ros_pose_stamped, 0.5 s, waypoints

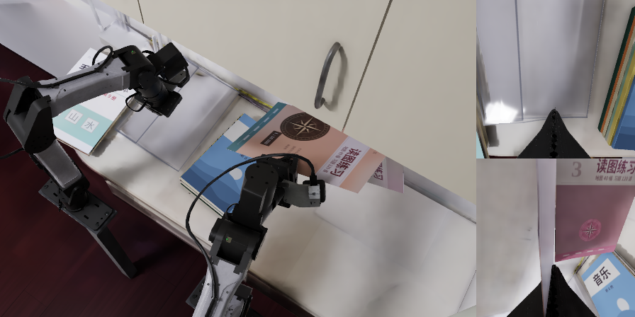R 274 -215 348, 94 5 -33, -30 -35 -89, 1. L 304 170 137, 21 -1 -98, 5 -100 2, 0. Camera -168 -391 1266, 37 26 -89, 58 -82 0
right_pose: {position: {x: 0.2736, y: -0.2149, z: 0.3484}, orientation: {x: -0.679, y: 0.454, z: -0.462, w: 0.346}}
right_gripper: {position: 0.0012}
left_pose: {position: {x: 0.3037, y: 0.1698, z: 0.1365}, orientation: {x: 0.994, y: 0.026, z: 0.105, w: 0.006}}
left_gripper: {position: 0.0000}

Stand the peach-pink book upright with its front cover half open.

right_pose: {position: {x: 0.2816, y: -0.2670, z: 0.3624}, orientation: {x: -0.589, y: 0.479, z: -0.630, w: 0.162}}
right_gripper: {position: 0.0000}
left_pose: {position: {x: 0.3037, y: 0.1698, z: 0.1365}, orientation: {x: 0.994, y: 0.027, z: 0.104, w: 0.006}}
